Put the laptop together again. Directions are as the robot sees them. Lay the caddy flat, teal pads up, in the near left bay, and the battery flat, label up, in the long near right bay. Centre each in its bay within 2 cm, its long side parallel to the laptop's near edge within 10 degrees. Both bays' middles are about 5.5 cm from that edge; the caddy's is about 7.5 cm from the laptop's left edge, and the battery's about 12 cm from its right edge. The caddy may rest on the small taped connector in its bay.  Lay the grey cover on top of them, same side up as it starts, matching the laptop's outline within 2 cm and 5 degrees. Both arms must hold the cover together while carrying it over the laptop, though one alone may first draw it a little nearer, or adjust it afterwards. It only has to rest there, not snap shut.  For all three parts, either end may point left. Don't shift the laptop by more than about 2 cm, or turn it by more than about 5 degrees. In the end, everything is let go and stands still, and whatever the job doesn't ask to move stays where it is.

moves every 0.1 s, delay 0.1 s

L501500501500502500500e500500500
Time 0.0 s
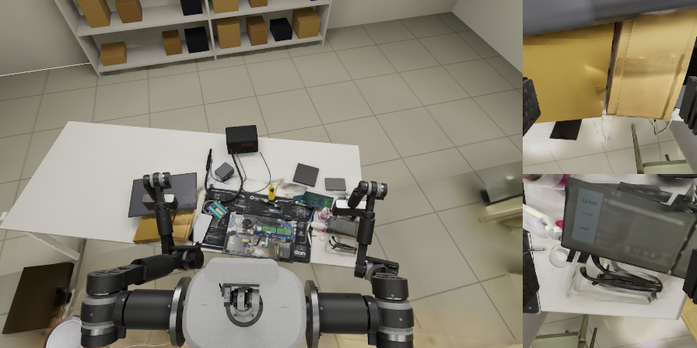C557 R599820391499600498600501496080e605800324 L382818400500600499600500499080e408795335

L504503504500506501500e500501499
L508504509500513502500e499501500
L513505513501519502500e499501500
L518506516501524502500e499500501
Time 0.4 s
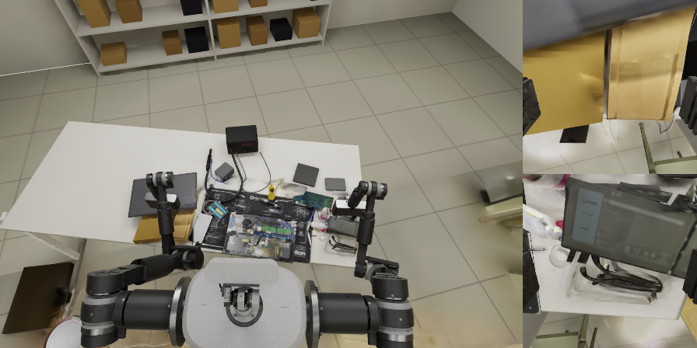C557 R599820391499600498600501496080e605800324 L385819402499600500599501486080e408795336

L522508518500529503500e499500501
L526509520500533504500e499500502
L530511520500535504500e499500502
L533513519499538504500e499500502
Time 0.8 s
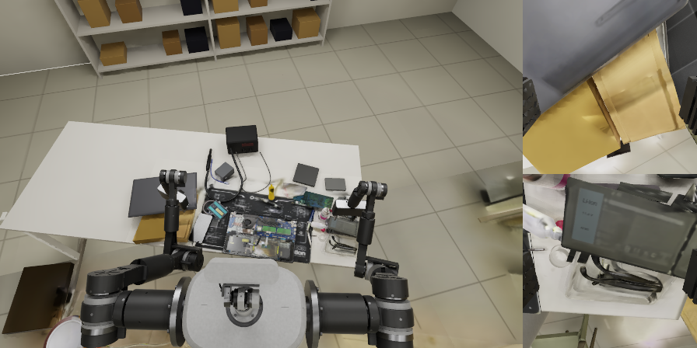C557 R599820391499600498600501496080e605800324 L395821411496600503582505444080e407795337

L535515517499540505500e499500502
L537516514498540505500e499500502
L538518511497541505500e499499502
L538519509497540505500e500499502
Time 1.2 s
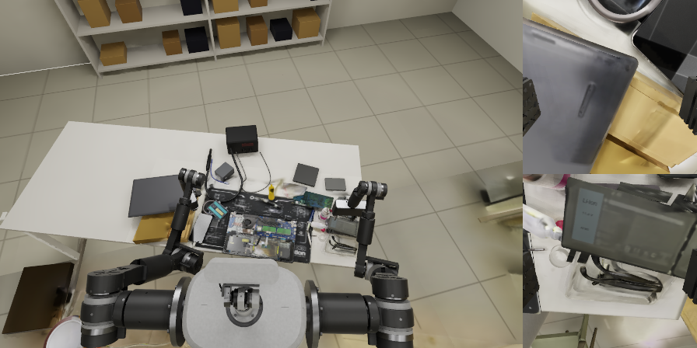C557 R599820391499600498600501496080e605800324 L413827418492600505528507404080e407794339

L536520506497539505500e500500501
L534520503497538505500e500500501
L532520500497535505500e500500501
L529520498497531505500e500500501
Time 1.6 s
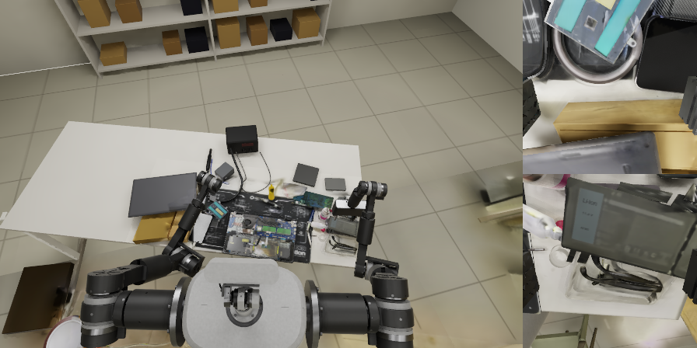C557 R599820391499600498600501496080e605800324 L426834420489599507478504403080e407793340

L525520497496528504500e500500501
L520518496496524504500e501500501
L515514496498519503500e500501500
L511511497499514502500e500501499
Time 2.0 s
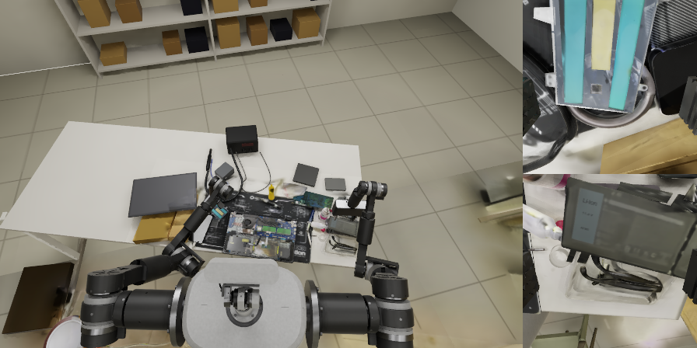C557 R599820391499600498600501496080e605800324 L437841419486599508440498420080e408793340

L506508498499508502500e500501499
L502505498499503501500e500500500
L500502499
L500502499
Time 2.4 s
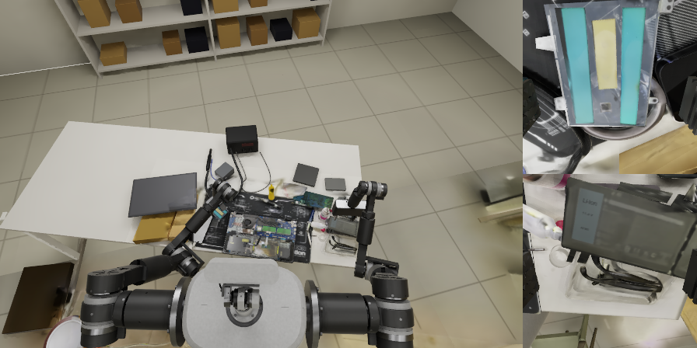C557 R599820391499600498600501496080e606800324 L439843418485599507435496424080e408793340

L500502499
L500502499
hold
R502502499499500502500e501501499
R509508497498502506500e505502496
R519514495497504511500e510504491
R529519491497506516500e514506486
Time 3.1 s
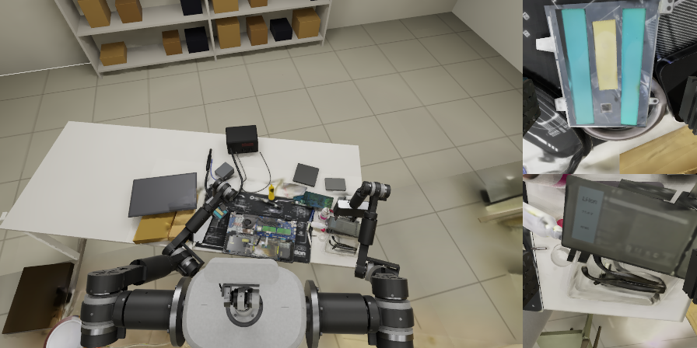C557 R600822390492600497600508494080e607800323 L439843418485599507434496425080e408793340

R537519489498508520500e518507483
R543517487500510522500e520507481
R548512487504512522500e522506479
R550507487507513521500e522505478
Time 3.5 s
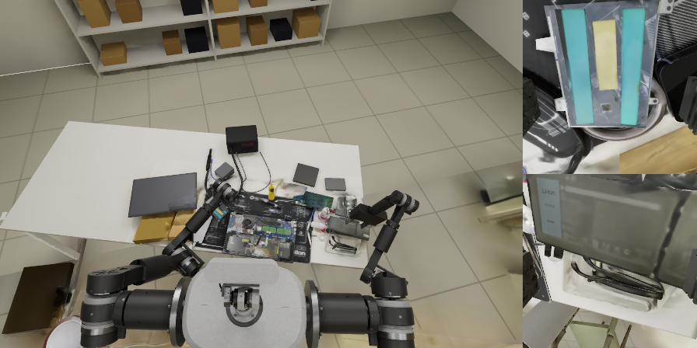C557 R617828385458591503589542483080e614803316 L439843418485599507434496425080e408793340

R550502487509513518500e521504479
R547497488510512515500e519502482
R538496490508509510500e515501486
R524497493505506506500e509500492
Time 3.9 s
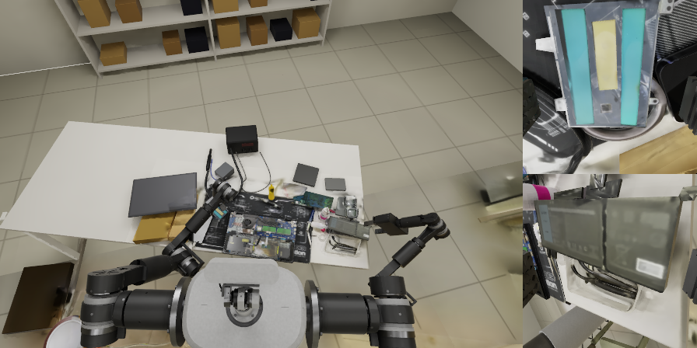C557 R635827381442578523575563478080e621804309 L439843418485599507434496425080e408793340

R510499497502503502500e504500496
R502500499
hold
hold
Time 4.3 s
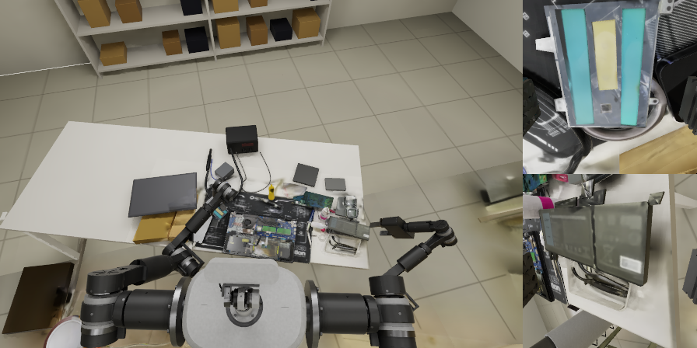C557 R637827380441576526573565477080e623805307 L439843418485599507434496425080e408793340

hold
R499506500501500506494 L499506501
R498511501503499511494 L499511503500499501500
R498512500503500511500 L499511502
R498512500503500511493 L499509502e485497508
R499513500503500512493 L499509502500500501500e481496510
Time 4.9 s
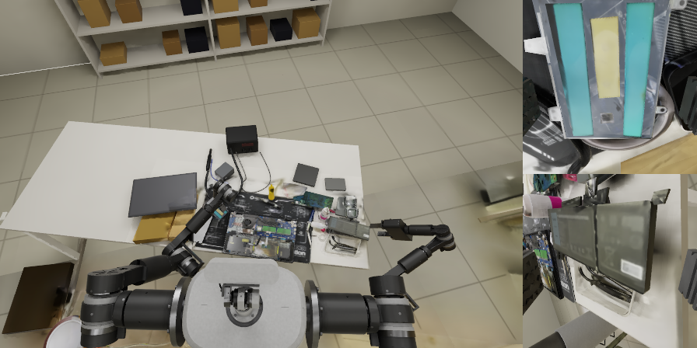C557 R637832380430565529563576482072e623804307 L440848418485599507435495424080e406793341

R499512500502500511500e508499495 L494507503
R498512500502500511493e510498494 L497506501
R499514498502500512494 L498506501
R499513499503500511500 L499505500e489497505
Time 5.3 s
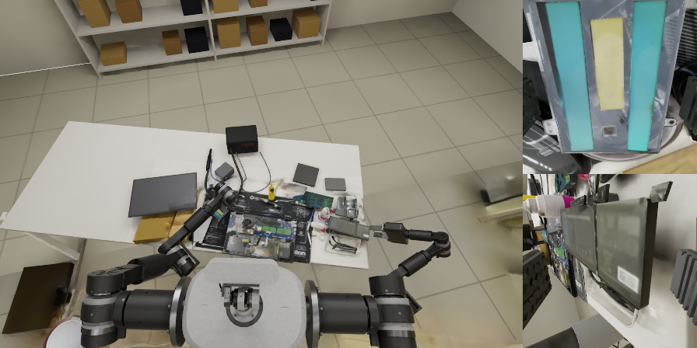C557 R635837380420550532548586485065e625804306 L438850419483598507434495425080e402792343

R496511501503500510491 L499504500e487497507
R493511502502500510491 L496503502
R494507502501500507500 L498503501
R493504502501500504493 L499502500
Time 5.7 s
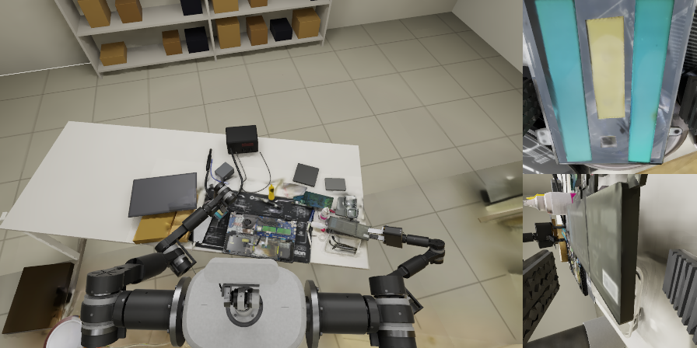C557 R633842380414538533536592488057e627803307 L438852419483598507434494425080e399792345

R491504503501500503494e499502497 L499502500e492497505
R489504503501500503492e498502496 L499502500e490496506
R489505502500500503493 L497502501
R493502501500500502460 L499501501501499501460
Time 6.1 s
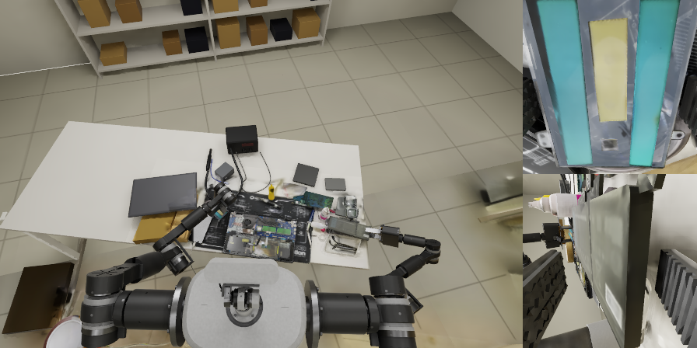C557 R631842382413535534534594490048e626803307 L438852419484598507435495424080e397791346

R497501500500500500460 L500500501500499501460
R500500500500500500468 L500500500500500500460
R500500500500500500484 L500500500500500500460
R500500500500500500484 L500501499500500500460
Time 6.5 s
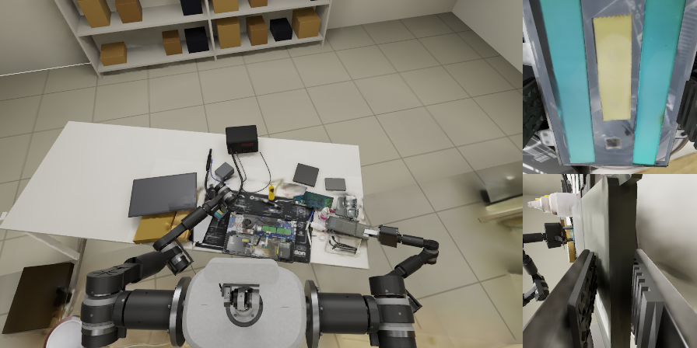C557 R629843382412534534533594490016e625803307 L437852420483598508435495424072e397790346

R500500500500500500484
R500494500 L500498500499500498490
R500488500 L500496500499500497490
R500486500 L499494501499500497490
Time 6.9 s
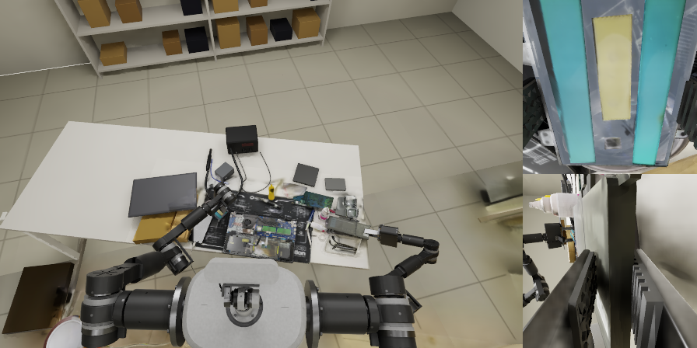C557 R629841382413534534533594490016e625803307 L438852419484598507435495424072e397790346

R500486499 L500494500499500497490e489496506
R500486499 L500495500499500497490e488495506
R499486500 L497494502499501497490
R499486500 L499494501499500497490
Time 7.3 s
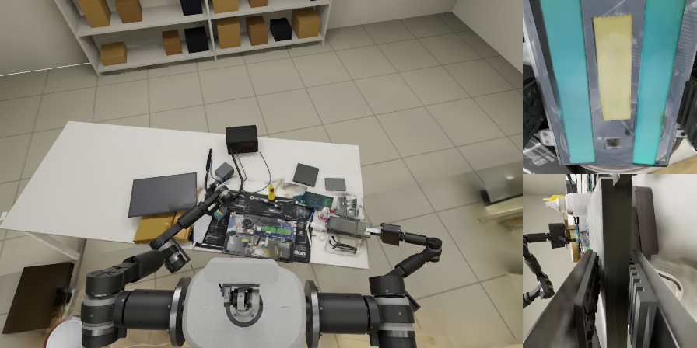C557 R629835382413534534533594490013e624804307 L438851418489599504435496424072e394790348

R500488500e502501495 L499495501499500497490
R500488498e502502493 L500494501499499497490
R499489494500500500490 L499493501499499497490
R499488494500500500490 L500493501499499497490
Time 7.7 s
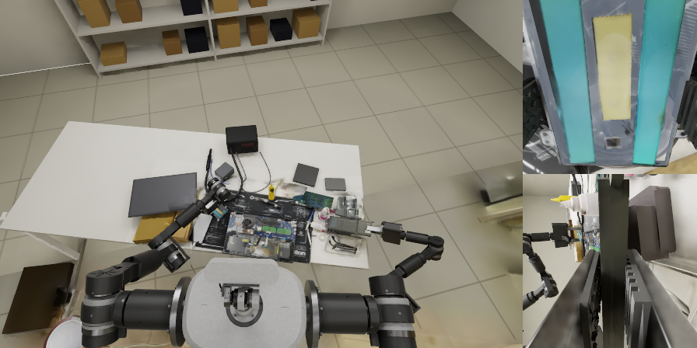C557 R629830381412534535532594490010e624805306 L438848419493600502435498424072e392789348

R499487494500500499490 L499493500499499498490e493496505
R498487495 L499493500499499498490e492496505
R498487495 L498493502499499498490
R499488495e503502491 L500493501499498497490
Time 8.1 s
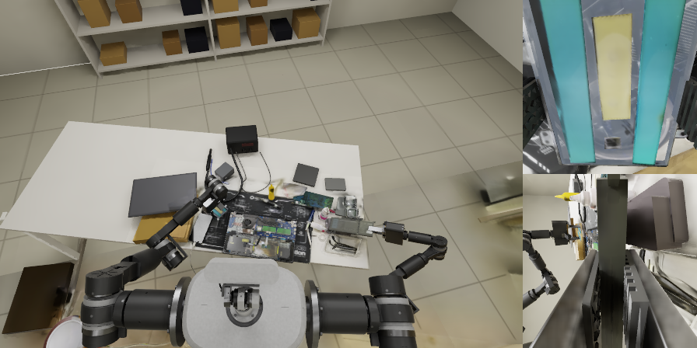C557 R628823379413535534533594490009e623806304 L438845419497600500436498423072e390788349

R499489495e504502490 L500493500499498497490
R499492493 L499494500
R499491495 L499495501500498500490
R499491496 L500496501500497500490
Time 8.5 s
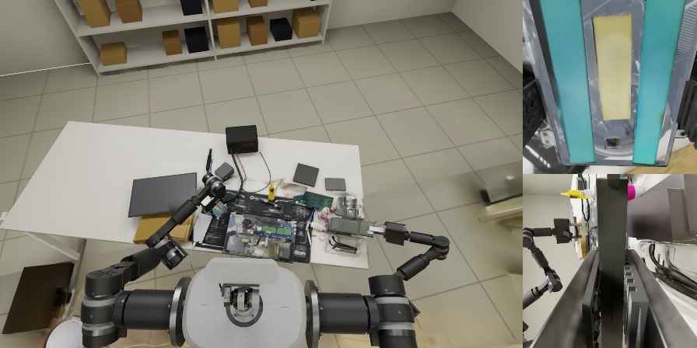C557 R627820377413535534533594490009e623806302 L438843418500600499437499422072e390788350

R499492496 L501496500
R499493497e504501492 L500496500501498500490
R499494497e506501490 L500496501
R499496496 L500497500500498500490e495497504
